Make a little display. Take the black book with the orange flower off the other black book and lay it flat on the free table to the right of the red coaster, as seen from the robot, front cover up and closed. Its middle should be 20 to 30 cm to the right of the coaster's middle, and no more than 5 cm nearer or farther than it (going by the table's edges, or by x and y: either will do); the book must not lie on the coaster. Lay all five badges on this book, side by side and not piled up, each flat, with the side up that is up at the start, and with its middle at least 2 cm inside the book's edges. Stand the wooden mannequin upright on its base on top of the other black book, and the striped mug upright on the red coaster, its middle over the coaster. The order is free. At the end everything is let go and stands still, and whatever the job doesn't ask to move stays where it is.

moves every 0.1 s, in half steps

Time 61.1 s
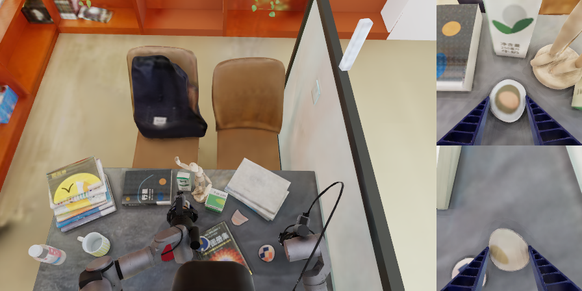C562 R580809305512595529593500462056e581752227 L468817347495570572600500507053e417748268

L504466502
L502466502
L502468502
L502468502
L502480502
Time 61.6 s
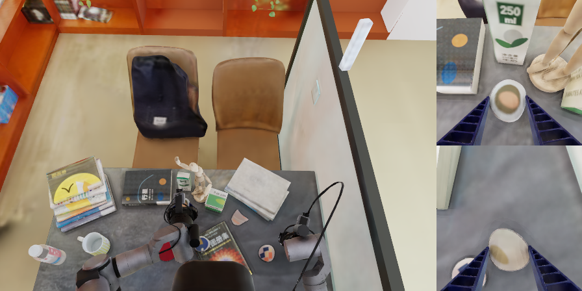C562 R580809305512595529593500462056e581752227 L468810347495569572600500507053e415747269

L502492502
hold
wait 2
L521498488500514500490e494498499
L578502452502546504490e484494498
L637510391501582506490e475492493
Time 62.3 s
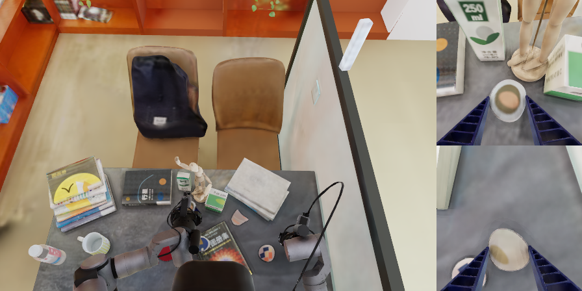C562 R580809305512595529593500462056e581752227 L479809340511569572599502483053e412746269

L665512325500606504490e465488490
L647508283496606498490e461486490
L609502285494588495490e467488490
L559498350494556495490e481492492
L521498438496522498490e490496497
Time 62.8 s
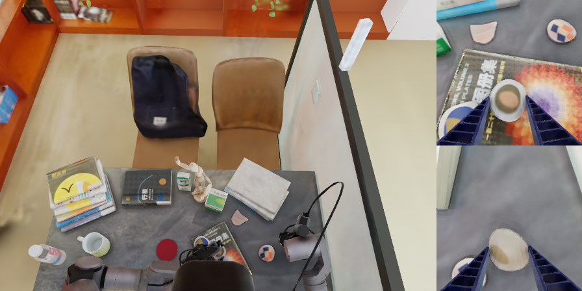C562 R580809305512595529593500462056e581752227 L507810297556570545562500422053e405743267

L503500488
hold
hold
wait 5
L500504500
L500506500
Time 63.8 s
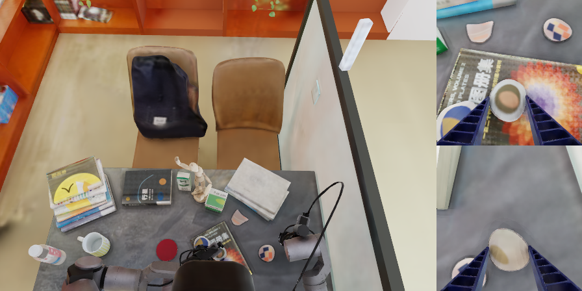C562 R580809305512595529593500462056e581752227 L507811296557570544561500421053e405743266

L498510500
L498510500
L498510500
L498508500
L498510500
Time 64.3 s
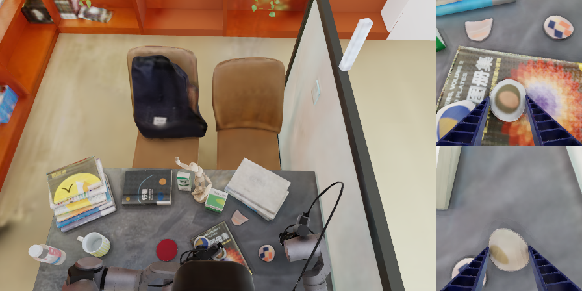C562 R580809305512595529593500462056e581752227 L507812296557570544561500421053e405744266

L500510502
L498510502
L498508500
L498510500
L500508500
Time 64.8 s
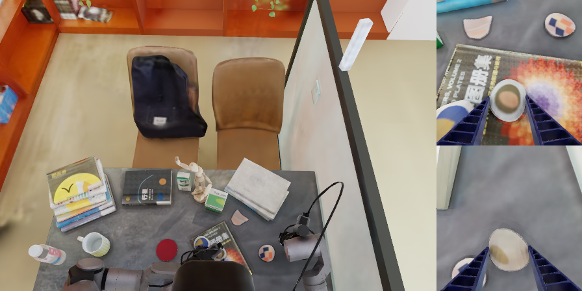C562 R580809305512595529593500462056e581752227 L507814296557570544561500421053e406744265

L498506502
hold
hold
hold
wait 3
L498500500500500500517
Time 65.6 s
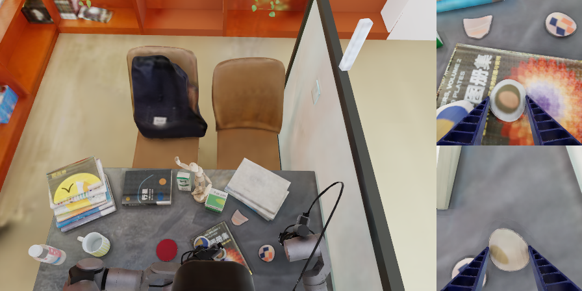C562 R580809305512595529593500462056e581752227 L507814296557570544561500421053e406744265

L498500500500500500517
L498500500500500500512
hold
hold
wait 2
L500488500
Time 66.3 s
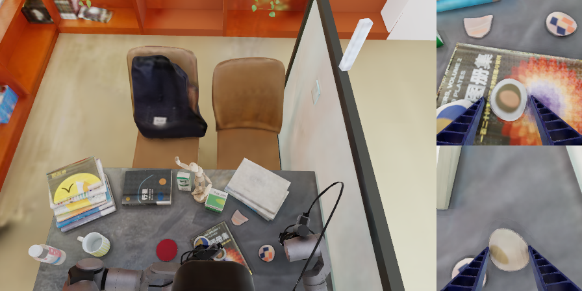C562 R580809305512595529593500462056e581752227 L507814296557570544562500421068e405744265

L502476500
L504468500
L504466502
L502468502
L504474502
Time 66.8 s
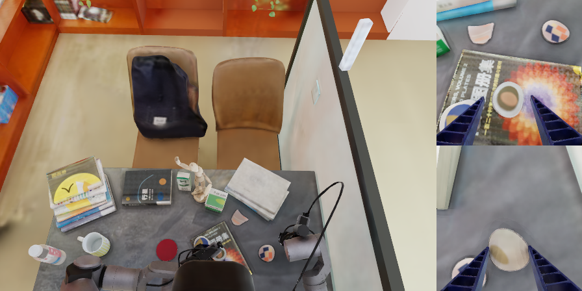C562 R580809305512595529593500462056e581752227 L507808296556570544562500421068e404742267

L504486502
L502494502
hold
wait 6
L493476529506494497500e494494501
L471408593521478492500e479480508
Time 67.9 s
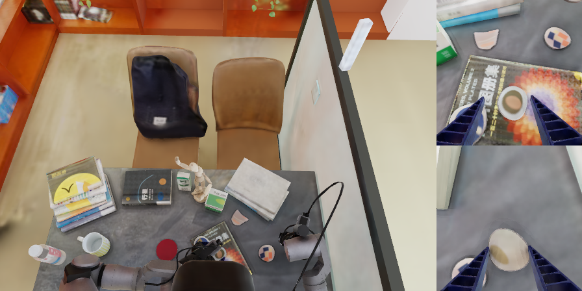C562 R580809305512595529593500462056e581752227 L506805298557569546563500422068e404742268

L444328655538464486500e462462514
L427272667549458477500e456450515
L423274632547462477500e458452511
L446342572532476485500e473468507
L479432524515492494500e490486503
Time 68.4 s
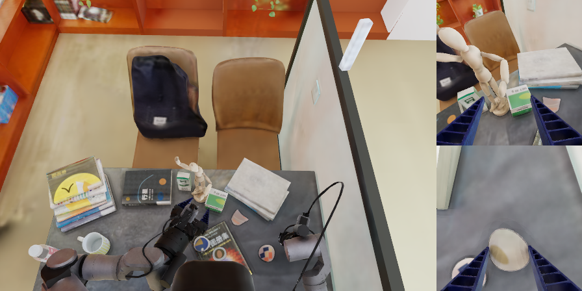C562 R580809305512595529593500462056e581752227 L489757332544538582585513449068e394731271

L498488502
hold
hold
hold
L483472544503482492500e514496520
L450412619507450475500e538482555
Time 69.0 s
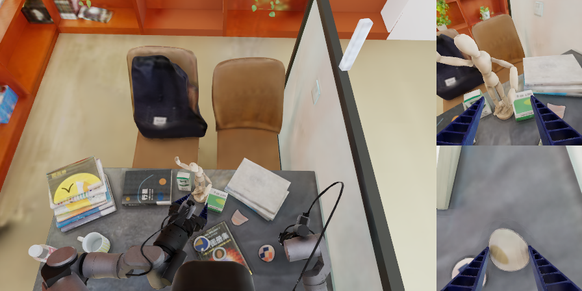C562 R580809305512595529593500462056e581752227 L485752339536534587591508459068e395730273

L445388631510446469500e543476563
L472434567508474485500e522486533
L494486515502494496500
hold
hold
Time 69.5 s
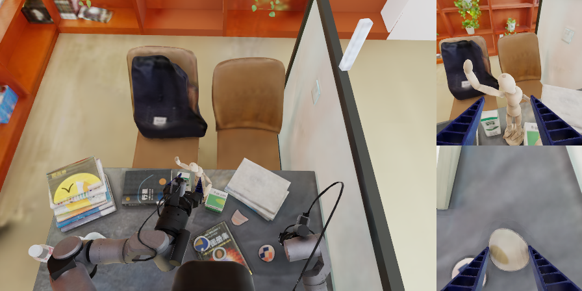C562 R580809305512595529593500462056e581752227 L480740352524527593597500476068e400728280

hold
hold
L503504510500500500490
L506506521500500500490
L507506525500500500494
L505504525
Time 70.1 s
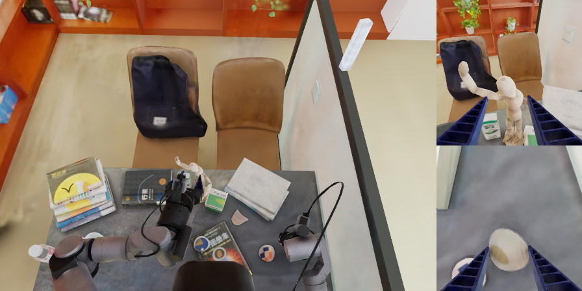C562 R580809305512595529593500462056e581752227 L481742355524528593597500476059e401728280

L504504523
L504504519
L504502515
L504502515
L504500515
